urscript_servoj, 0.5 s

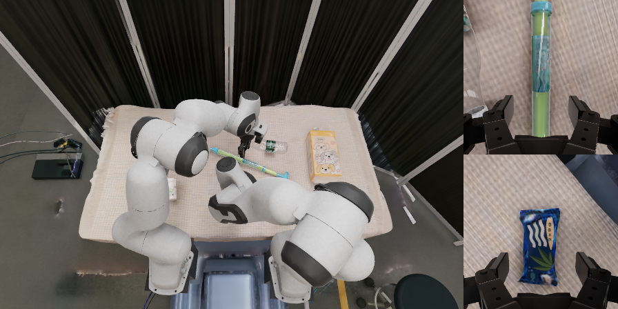R joints 5 -14 49 -164 16 142 119, 203 -19 90, -10 -16 -98, -81 58 -1, 68. L joints -16 23 -14 -117 1 131 35, 472 -39 96, -18 0 -98, -92 34 17, 56. Camera -163 -2 1200, 48 2 -87, 6 -100 1
servoj([0.0886, -0.2417, 0.8499, -2.8548, 0.2779, 2.4837, 2.0758]) # right
rq_move(52) # right
servoj([-0.2800, 0.4071, -0.2512, -2.0502, 0.0161, 2.2838, 0.6068]) # left
rq_move(87) # left

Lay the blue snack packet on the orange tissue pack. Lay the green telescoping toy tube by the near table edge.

servoj([0.0723, -0.2151, 0.8607, -2.8488, 0.2667, 2.4953, 2.0932]) # right
rq_move(51) # right
servoj([-0.2854, 0.4205, -0.2509, -2.0347, 0.0297, 2.2665, 0.5866]) # left
